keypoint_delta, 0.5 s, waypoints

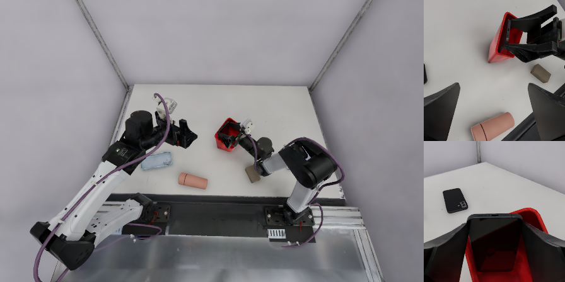R 59 696 458, -73 -16 67, 68 -3 73, 72. L -101 581 373, 62 38 68, 78 -31 -54, 90. Camera 848, 0 87 49, 100 1 0

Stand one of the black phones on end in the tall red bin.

R499501503527501531472506472 L500500500
